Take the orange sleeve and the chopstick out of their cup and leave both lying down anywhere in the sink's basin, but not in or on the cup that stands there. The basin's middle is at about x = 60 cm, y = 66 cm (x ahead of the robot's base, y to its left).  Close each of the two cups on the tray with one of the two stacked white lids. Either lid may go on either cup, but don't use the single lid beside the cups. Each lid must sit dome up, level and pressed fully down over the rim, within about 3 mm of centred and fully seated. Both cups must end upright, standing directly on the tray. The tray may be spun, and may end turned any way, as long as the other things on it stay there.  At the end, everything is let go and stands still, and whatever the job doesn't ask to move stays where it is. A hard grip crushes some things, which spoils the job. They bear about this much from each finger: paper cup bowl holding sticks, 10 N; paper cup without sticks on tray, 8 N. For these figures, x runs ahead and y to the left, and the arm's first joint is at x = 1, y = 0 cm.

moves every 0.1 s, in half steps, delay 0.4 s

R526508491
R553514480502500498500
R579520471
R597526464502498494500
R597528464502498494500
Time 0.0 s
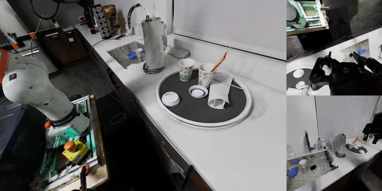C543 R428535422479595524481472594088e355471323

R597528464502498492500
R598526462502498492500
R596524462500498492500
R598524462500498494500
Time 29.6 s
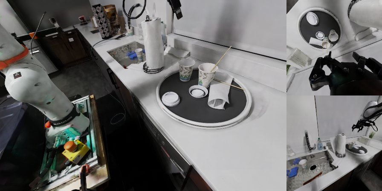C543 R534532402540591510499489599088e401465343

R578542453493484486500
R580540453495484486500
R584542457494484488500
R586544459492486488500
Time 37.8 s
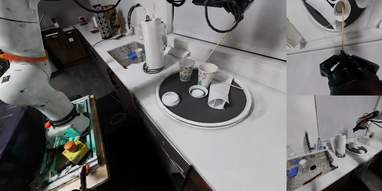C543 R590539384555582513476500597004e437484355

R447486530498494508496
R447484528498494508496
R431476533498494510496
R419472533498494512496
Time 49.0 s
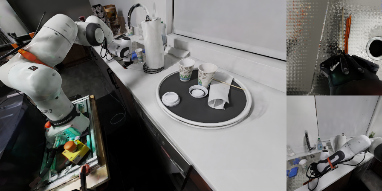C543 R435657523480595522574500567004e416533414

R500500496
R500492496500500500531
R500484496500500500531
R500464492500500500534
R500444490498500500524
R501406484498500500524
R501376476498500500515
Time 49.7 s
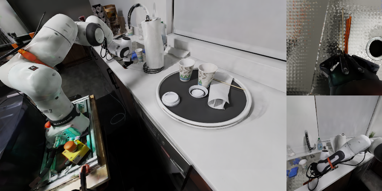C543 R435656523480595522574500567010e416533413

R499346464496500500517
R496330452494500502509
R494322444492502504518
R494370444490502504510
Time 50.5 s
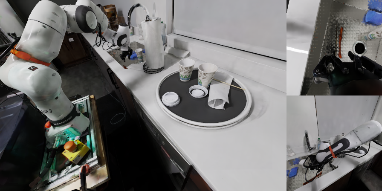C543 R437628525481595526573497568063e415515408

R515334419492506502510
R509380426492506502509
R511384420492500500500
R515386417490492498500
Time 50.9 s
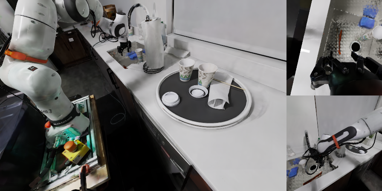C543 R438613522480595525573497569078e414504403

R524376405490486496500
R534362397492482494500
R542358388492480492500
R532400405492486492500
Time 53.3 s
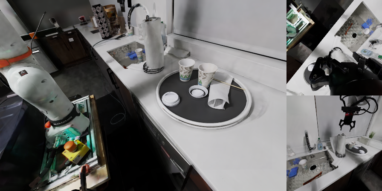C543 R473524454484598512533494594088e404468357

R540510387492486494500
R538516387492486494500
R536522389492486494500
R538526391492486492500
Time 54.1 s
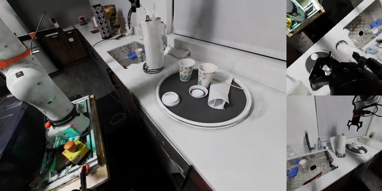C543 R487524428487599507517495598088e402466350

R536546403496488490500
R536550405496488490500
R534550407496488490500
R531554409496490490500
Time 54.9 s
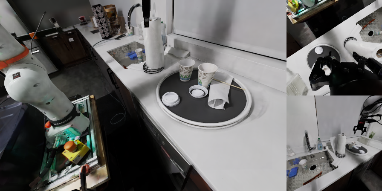C543 R499538404489599504502496600088e400465344

R527558417496488490500
R527560417496488490500
R527560417496488490500
R529560417494488490500
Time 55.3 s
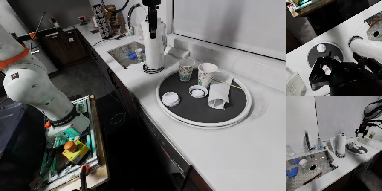C543 R503547394491600504496496600088e400465343

R529562419494488492500
R531566421494488492500
R535568423494488492500
R535574425494486492500
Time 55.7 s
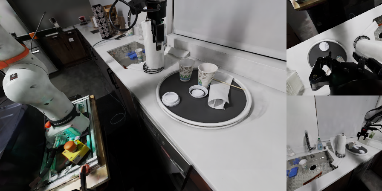C543 R507557384493600503489496599088e401465341

R535576429494486492500
R533578433494486492500
R530582439494490492500
R528584443494494494500
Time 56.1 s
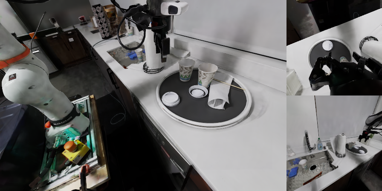C543 R510566374495600503483496598088e403465341

R526584449496496496500
R519560463
R519554473
R517546479
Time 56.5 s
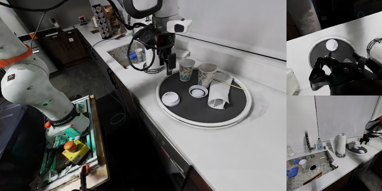C543 R514577367497600502477498597088e406466342

R517544481
R515540481
R515534483
R513522486
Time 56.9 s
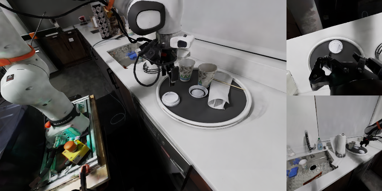C543 R516589361498600500474500597088e412468345

R512518488
R510516488
R510516488
R510518488
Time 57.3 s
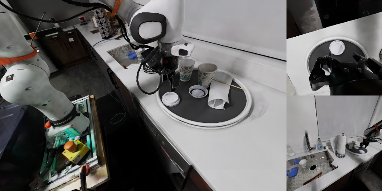C543 R516595360498600500474500597088e416470346

R510518488
R510514488
R510510490
R508504490
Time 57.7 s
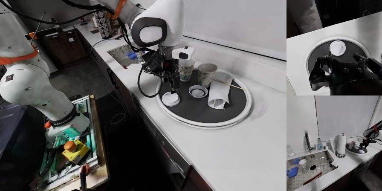C543 R517597359498600500474500597088e417470347

R508500492
R508498492
R508498492
R506498494
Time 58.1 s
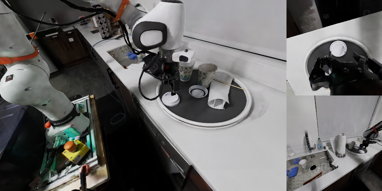C543 R517600359498600500474500597088e418471348

R504498494
hold
hold
hold
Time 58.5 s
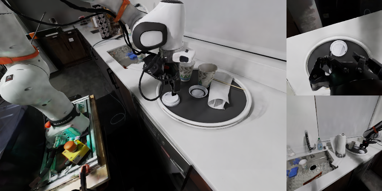C543 R518600358498600500474500597088e419471348

hold
hold
R498522500
R498542496
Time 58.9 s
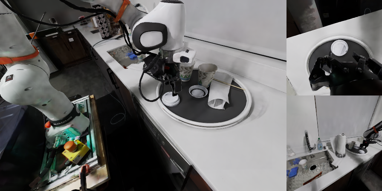C543 R518600357499600500475500597088e419471348

R500556496
R502562494
R504558496
R504552498
R504534502
R504518504
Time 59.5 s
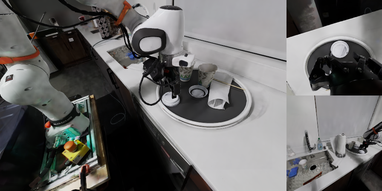C543 R518604357499600501475499597088e421472349

R504508504
R506502504
R506500504
R504500506
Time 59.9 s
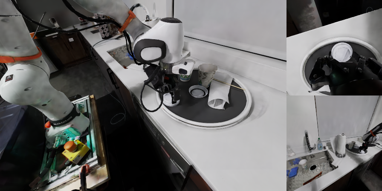C543 R518611356499600500475500597088e424474351

R504500504
R504500504
R504500502
R504498500
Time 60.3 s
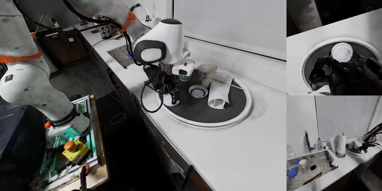C543 R518612356499600500475500597088e425475351

R504500500500500500460
R504500500500500500460
R502500500500500500460
R500502500500500500460
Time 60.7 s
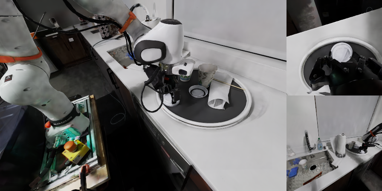C543 R518612357499600500475500597088e425475351

R500502500498500500460
R500502500498500500460
hold
hold
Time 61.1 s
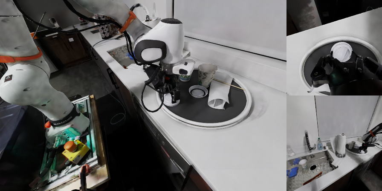C543 R518612357500600500475500597076e425475351

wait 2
R498492500
R498482500
R500452500
R500424500
R504386504
R506356506500500502490
R514338511
R520334513
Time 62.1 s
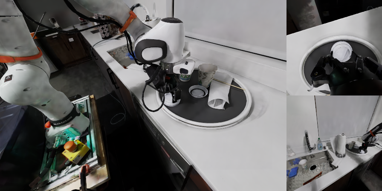C543 R519610357500600500474500597076e425474350

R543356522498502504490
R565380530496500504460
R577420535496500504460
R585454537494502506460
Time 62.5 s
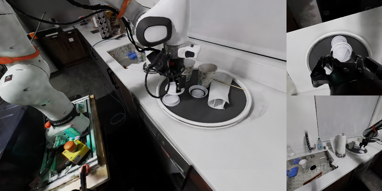C543 R524593359501600501472499596074e420471348

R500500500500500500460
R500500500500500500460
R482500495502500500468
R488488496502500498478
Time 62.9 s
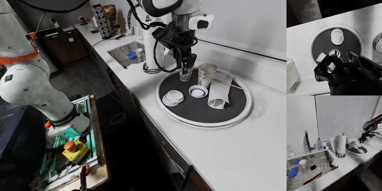C543 R533575364503600502470499596045e418471347

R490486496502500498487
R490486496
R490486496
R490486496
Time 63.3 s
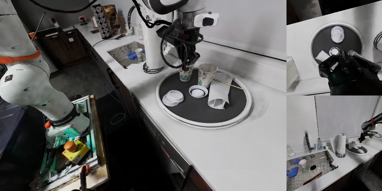C543 R536576365502600500470500595013e421472349

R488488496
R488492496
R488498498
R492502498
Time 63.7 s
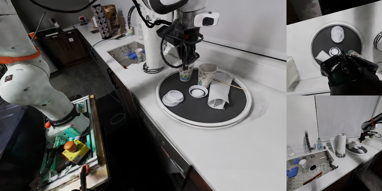C543 R536575365502600500470500595000e421472349

R496504500
hold
hold
hold
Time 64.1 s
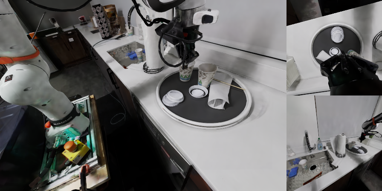C543 R535574364503600501470499595000e420471348

hold
hold
R494522498496502506521
R486544493494504512521
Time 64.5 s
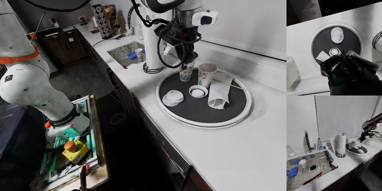C543 R534574364502600502470499595000e419471348

R476572489489504520540
R475586485485506523540
R477586485483508525532
R480574487483508523540
R484558487485508521538
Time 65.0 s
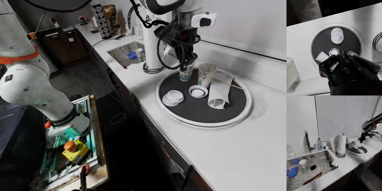C543 R533577364501600501470499595016e420472348

R490542490485508517529
R496532490487508516520
R498524492487508514512
R502516494490508510500
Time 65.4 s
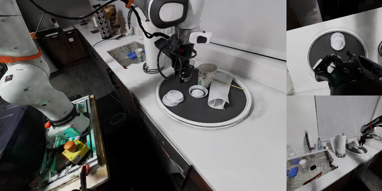C543 R528589362491600497470501596052e425474351

R502514494490508510512
R502514494490508510512
R500516494490508512511
R500518494490506512500
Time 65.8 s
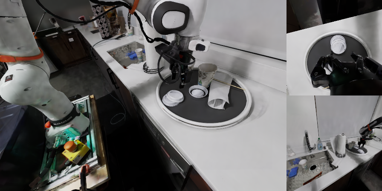C543 R526594362486599494471502596076e428476353

R502516494490506510500
R504512494490506508500
R506506496490506508500
R506502496492506506500
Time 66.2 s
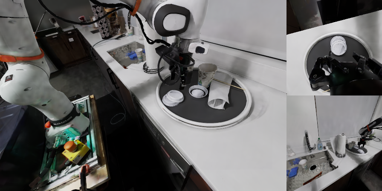C543 R525596361484598493472502596088e429477353

R506500496492506506500
R506500496492506506500
R506500498494506506500
R506502500496504504500
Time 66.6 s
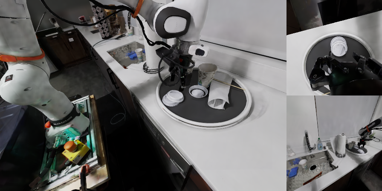C543 R525598361483598492472503596088e430478354

R504504500
hold
hold
hold
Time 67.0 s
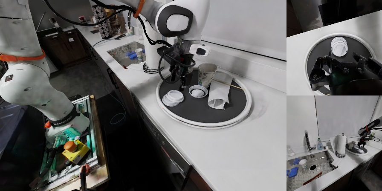C543 R525597360480598490474505596088e431479355

R498496500
R498496500
R498496500
R498496500
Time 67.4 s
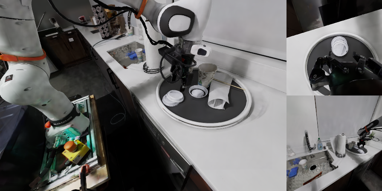C543 R526598361480597489474506597088e433480355

R498496500
R498496500
R496496500
R496496500
R496496500
R494518498
R494538498
R492546498498498500500
R494554496
R500556496
R504554496
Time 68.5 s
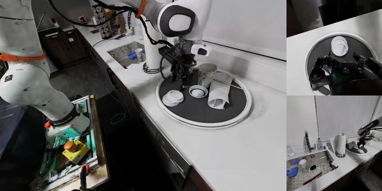C543 R526598361479597489475505597088e433480355

R506548496
R508544496
R508540496
R506540496
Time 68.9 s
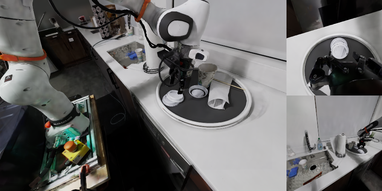C543 R524602360478597489474505596088e433481356

R506540496
R506536496
R508530496
R508526498
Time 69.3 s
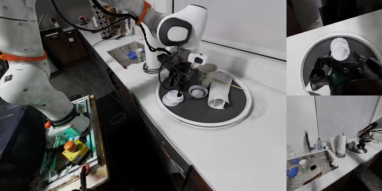C543 R523606360478597488474506596088e435482356

R510522498
R510522500
R510522498
R506520498
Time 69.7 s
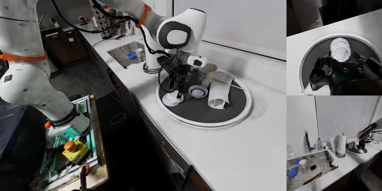C543 R523608360477597488474506596088e435483356

R504514500
R502506500
hold
R500496502
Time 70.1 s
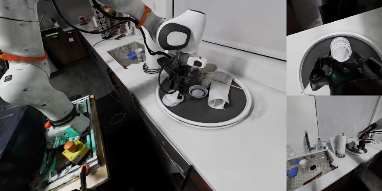C543 R524610359479597488474507596088e436483357

R500496502
R500496502
R500496502
R500496502
